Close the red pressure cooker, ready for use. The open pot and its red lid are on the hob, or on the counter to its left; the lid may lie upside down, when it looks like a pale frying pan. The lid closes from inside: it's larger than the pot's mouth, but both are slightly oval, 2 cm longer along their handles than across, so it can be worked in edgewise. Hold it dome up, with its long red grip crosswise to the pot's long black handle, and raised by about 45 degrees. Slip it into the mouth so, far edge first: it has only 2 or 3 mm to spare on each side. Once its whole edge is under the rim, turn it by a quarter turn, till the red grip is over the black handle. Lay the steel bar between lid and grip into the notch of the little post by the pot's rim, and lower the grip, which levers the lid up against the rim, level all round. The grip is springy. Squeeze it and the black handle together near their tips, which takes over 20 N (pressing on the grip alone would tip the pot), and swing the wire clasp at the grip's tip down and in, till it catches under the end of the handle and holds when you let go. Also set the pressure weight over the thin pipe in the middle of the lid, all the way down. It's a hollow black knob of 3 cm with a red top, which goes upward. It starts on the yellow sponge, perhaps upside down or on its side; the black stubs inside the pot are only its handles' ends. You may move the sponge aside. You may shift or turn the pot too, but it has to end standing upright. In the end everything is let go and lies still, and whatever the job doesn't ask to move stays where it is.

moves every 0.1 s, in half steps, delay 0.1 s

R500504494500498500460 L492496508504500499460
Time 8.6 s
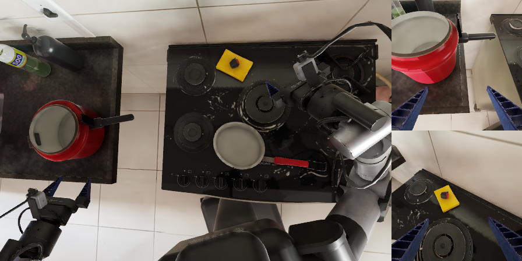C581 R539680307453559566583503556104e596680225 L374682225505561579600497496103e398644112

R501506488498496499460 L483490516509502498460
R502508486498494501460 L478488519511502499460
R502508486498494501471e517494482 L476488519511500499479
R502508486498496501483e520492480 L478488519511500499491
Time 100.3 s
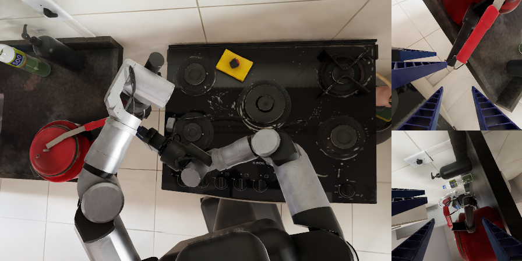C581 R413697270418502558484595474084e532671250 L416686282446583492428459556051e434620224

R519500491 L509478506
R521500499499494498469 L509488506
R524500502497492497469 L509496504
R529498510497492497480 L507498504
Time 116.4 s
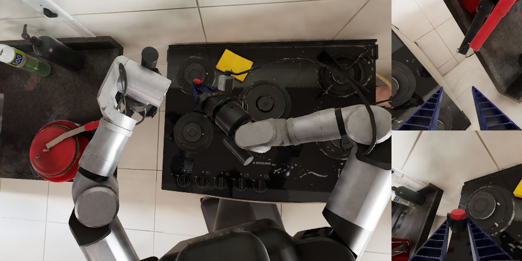C581 R473698305440537571571566525032e575637260 L426685282459591493423470556052e433618224

R485492471509492504490 L525506498501500488500
R487494472509494504490 L525508498499500489500e502494499
R489496472507494504490 L525508498499500489500
R489496472507494504490 L520502501501500490500
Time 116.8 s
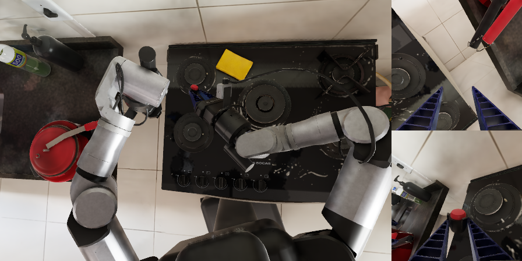C581 R470697299436531570568566533032e575641259 L431686282467594493421477556052e433617223

R492498477508496502490 L521502499501500490500
R491498473508494502490 L519504497501500490500
R491496473507494504490 L522504495499498489500
R491498473507494504490 L522504495499498489500
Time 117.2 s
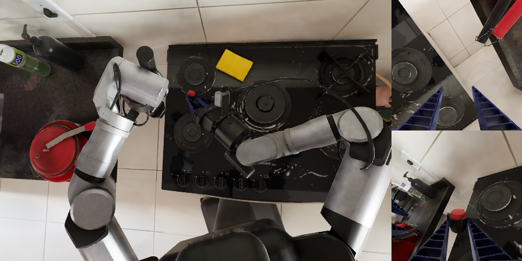C581 R468696294432525569564566540032e575644259 L436686282475597493419483556052e432617223

R491498473507494504490 L522504495499498489500
R491498471508496502490 L522504495499500489500
R491498471508496502490 L522504495499500489500
R489498470507494504490 L522502495499498489500
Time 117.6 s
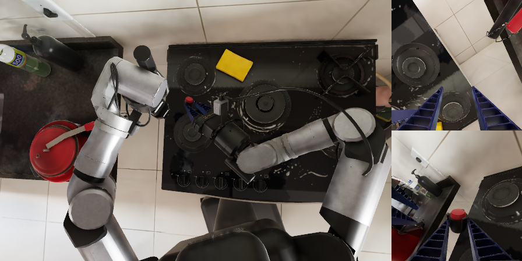C581 R466696289429520568561565545032e574648259 L440687281481598492418489556052e431617223

R493498480506496502490 L518502496498498491500
R492498477506496502490 L518502496498498491500
R490494475507494504490 L520502495499498489500
R491500471507494504490 L520500493497498489500
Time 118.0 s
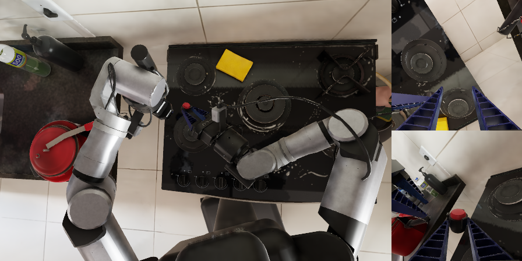C581 R464695284426515566558564550032e573651259 L445687280488599491417495555052e431617223

R493498473508496502490 L520498493496498491500
R491498473508494502490 L521500491496498491500
R490496475507494504490e502526492 L521500491498498491500
R493500478506496502490e503528490 L517500492498498491500
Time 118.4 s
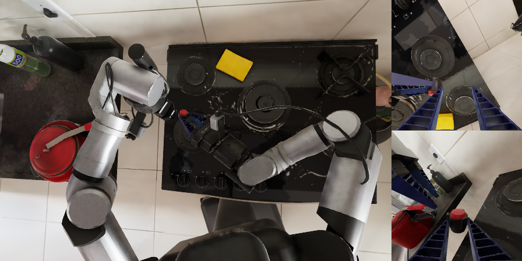C581 R462695277423510563554562557032e572655258 L449687278496599489416503554052e431618223

R492496481506498502490 L516500494498500491500
R493492488505498503490 L511502497497500495500
R498494493 L511500497497498495500
R502500501 L514500493498498493500
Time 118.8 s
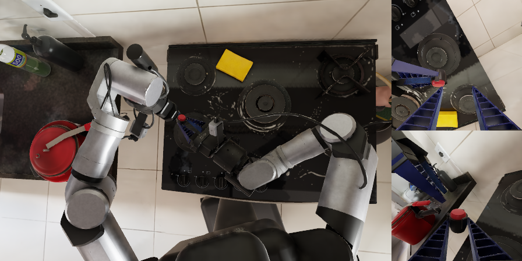C581 R460695274422507562552561560032e572658257 L453686278500599487416507553052e430618223

L512500493498498493500
L512500495498498493500
L512500495497498495500e502492499
L509500496499498496500e502492499
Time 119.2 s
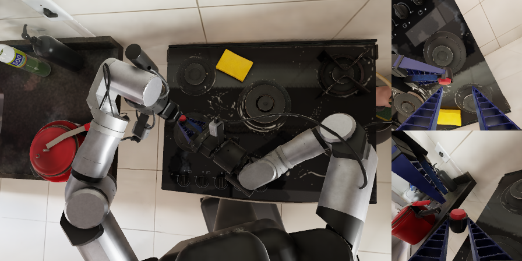C581 R461695274422507562552561560032e572658257 L456686276506599485416513552052e430618223

L504498499501500498500
L507498496499500496500
L509498496497498495500
L509500496
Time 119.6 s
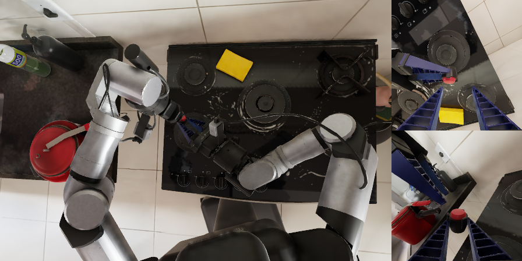C581 R461695274422507562552561560032e572658257 L457686276508599485416515552052e430617223

L509500496499498496500
L510500494499500496500
L507500496497500495500
L509500496497500495500
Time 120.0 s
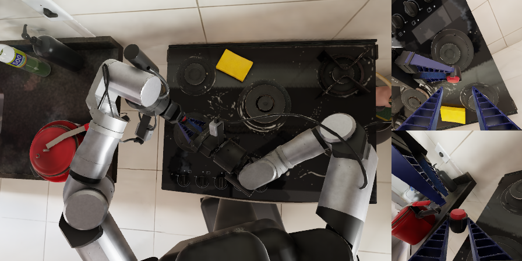C581 R461694274422507562552561560032e572658257 L459685275511598484416518551052e429618223

L509500496499498496500
L507500496
hold
hold
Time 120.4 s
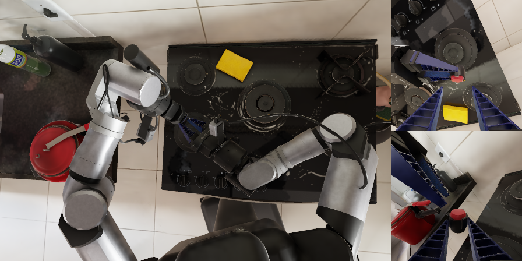C581 R461694274422507562552561560032e572658257 L460685275513598484416519551052e429618223

hold
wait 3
L499508498498500499494
L499516496498500499494
L500520494
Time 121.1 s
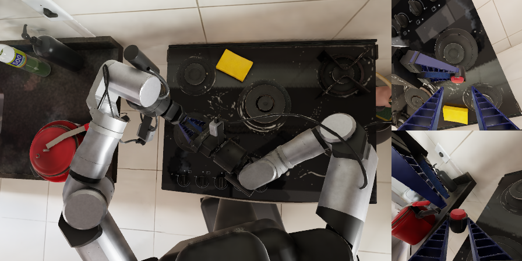C581 R461694274422507562552561560032e572658257 L461687274513598483416520550047e428618223

L500518494
L498516493498502501500
L497514495
L497512495
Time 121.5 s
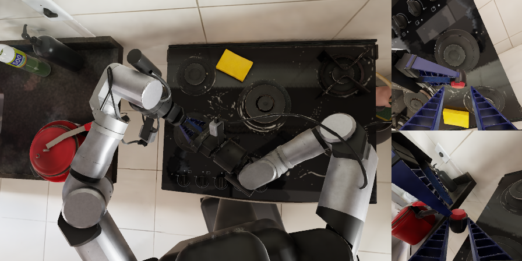C581 R461694274422507562552561560032e572658257 L461690273513598482416521550046e427620222

L499508498
L499508498
L499510498
L499512498
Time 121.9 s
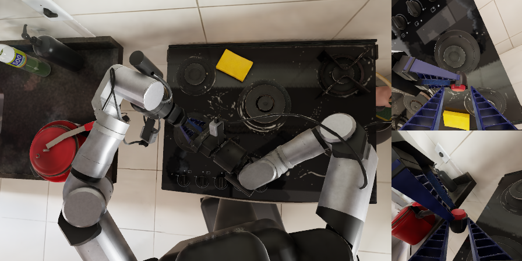C581 R461694274422507562552561560032e572658257 L461691273513598482416521551046e427620222

L499512498
L499512498
L499510498
L499510498
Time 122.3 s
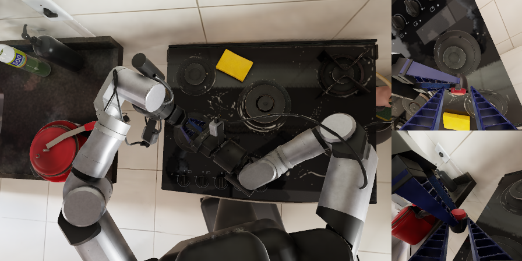C581 R461694274422507562552561560032e572658257 L461693272513598482416521551046e426621222

L496508499
L496508499499500502495
L498508499499500502495
L501510498
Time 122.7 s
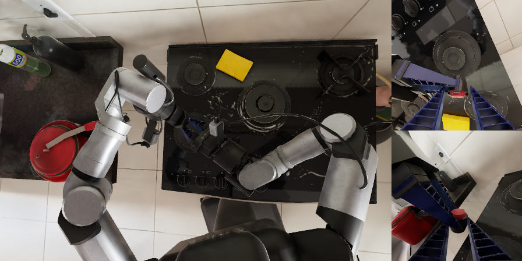C581 R461694274422507562552561560032e572658257 L461695272513598482416520550042e426621222

L501508498
L498504499500500500460
L498502499500500500460
L501502498500500500468
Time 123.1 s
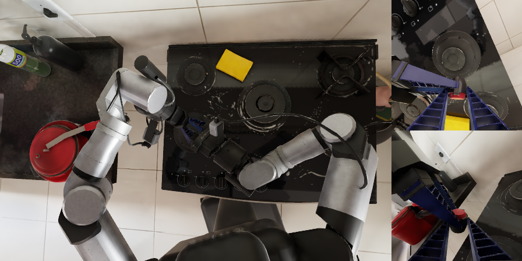C581 R461695274422507562552561560032e572658257 L461696272513598482416520550033e426622222

L501502498499500502468
L501502498499500502468
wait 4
R498498499500500500517
R498498499500500500517
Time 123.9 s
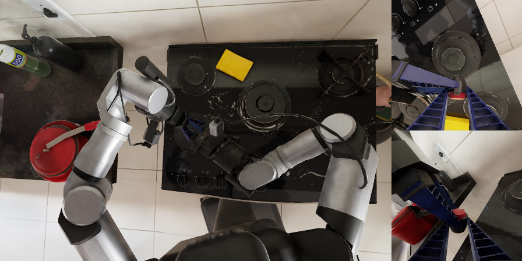C581 R461695274422507562552561560033e572658257 L461696272512598482416520550033e426622222

R500498500500500500515
hold
hold
hold
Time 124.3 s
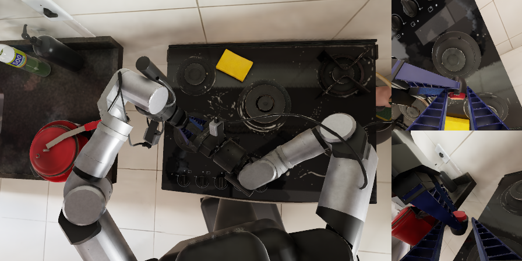C581 R461694274422507562552561560048e572658257 L461696272512598482416520550033e426622222

hold
R505502495 L488496505
R511500490 L477492508
R513502489 L473490509501498498490
R515502490 L473492509
R515502490 L473492509
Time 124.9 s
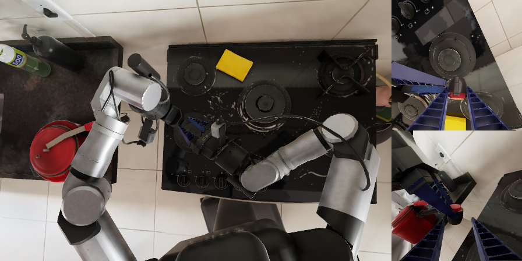C581 R463694273422507562552561560048e574658256 L456694273513598482416520550033e425622222

R516500488 L475492510502498499490
R516500488 L475492510
R510502492e515510490 L481496508
R510502492e515512490 L481494501
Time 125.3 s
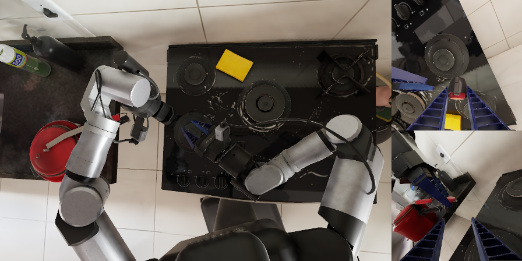C581 R465694271422507562553561560048e576658255 L452693275513598483416520550033e424621222

R510498492 L476492496502498499490
R511498490 L473490493
R513500491 L475492493504498499490
R515502490 L475492493
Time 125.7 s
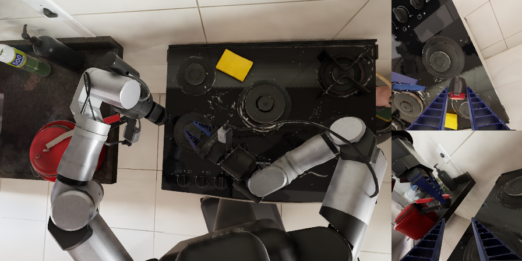C581 R467693269422507562552561560048e578660254 L446691274514598485415520549033e419620219

R515502490 L473492493502498499490
R513500489 L475492493503498497490
R511502490 L479492494
R508502494e513510489 L481492493502500499490
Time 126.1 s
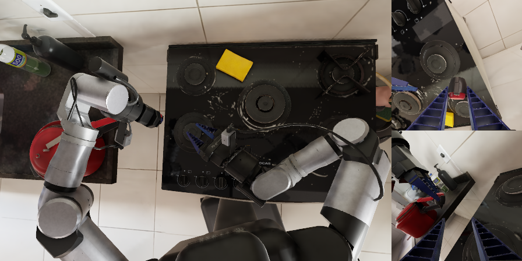C581 R470693267422507562552561560048e580660253 L441689273515598487414520548033e414619216

R504502499e513510491 L479492492504500499490
L475492493
L475492491502498499490
L476492490502496499490
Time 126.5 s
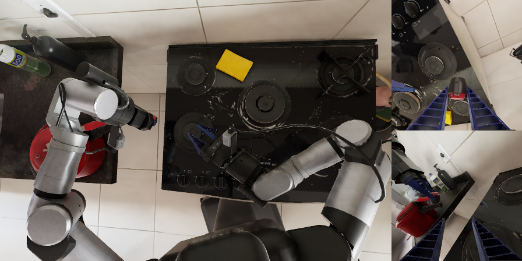C581 R470694267422507562553561560048e582661252 L437687271516598489414519548033e410617213

L475490491504498499490
L475490491505498497490
L479492492
L479494492502498499490
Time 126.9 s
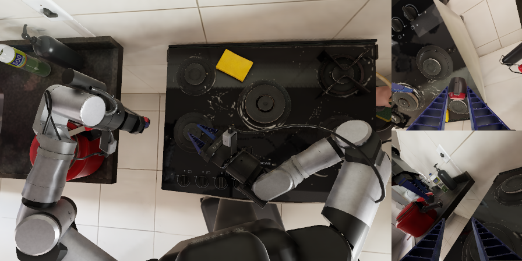C581 R470694267422507562553561559048e582661252 L431685269517598492413519546033e405616209

L479494492502498499490
L475492493504496499490
L475492493
L475492493504496499490
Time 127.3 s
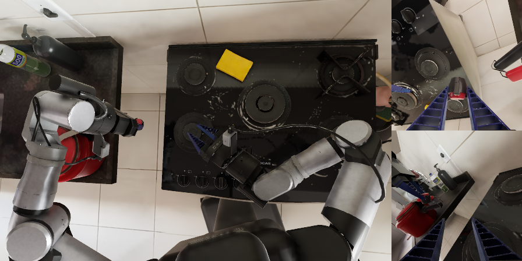C581 R470694267422507562553561560048e582661252 L427684267518598494413518545033e402615205

L473492491
L473492491505496497490
L479494492
L479494494502496499490
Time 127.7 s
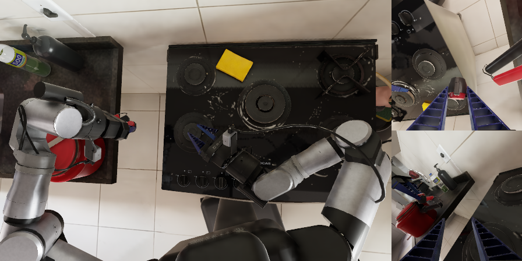C581 R470694267422507562553561560048e582661252 L421682265519598497411518543033e398614200

L477492494502496499490
L473492493504496499490
L475494491504496499490
L475494493504496499490
